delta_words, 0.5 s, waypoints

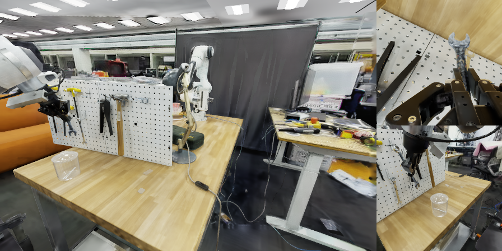R -568 219 701, 21 88 42, -96 27 -7, 14. Camera 459, 1 32 95, 100 -4 0

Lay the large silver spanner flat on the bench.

R left 17 down 4 near 3 tipnear 19 ccw 22 tipright 19 close 14
